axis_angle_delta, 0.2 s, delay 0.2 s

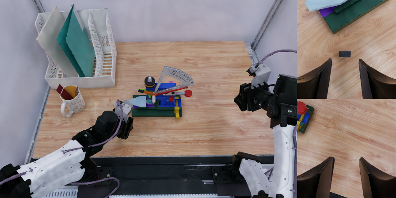R 227 -300 241, 78 26 -57, 34 -94 4, 40. L 202 146 77, 70 -47 -54, -56 -83 1, 40. Camera -200 51 920, 53 0 -85, -1 -100 -1

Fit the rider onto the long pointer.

right position: 0.0 0.0 0.0; rotation: 0.51 -0.65 -0.56 0.1; gripper: 4.1
left position: 0.7 -0.3 -1.1; rotation: -0.56 -0.83 0.00 1.9; gripper: 4.0
